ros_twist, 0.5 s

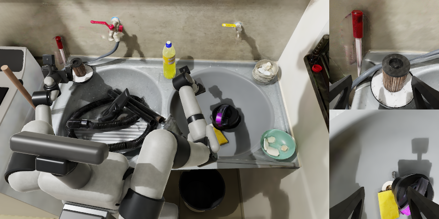R 609 -234 49, 44 -10 -89, 43 -85 30, 54. L 585 392 154, 95 11 -28, 12 -99 -1, 80. Base. Camera -97 -229 963, 54 11 -84, 17 -99 -2

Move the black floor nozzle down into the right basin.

right_twist: {linear: {x: -0.010, y: 0.136, z: 0.040}, angular: {x: -0.01, y: 0.08, z: 0.69}}
right_gripper: {position: 0.055}
left_twist: {linear: {x: 0.000, y: 0.000, z: 0.000}, angular: {x: 0.00, y: 0.00, z: 0.00}}
left_gripper: {position: 0.080}
cmd_vel: {linear: {x: 0.000, y: 0.000}, angular: {z: 0.000}}
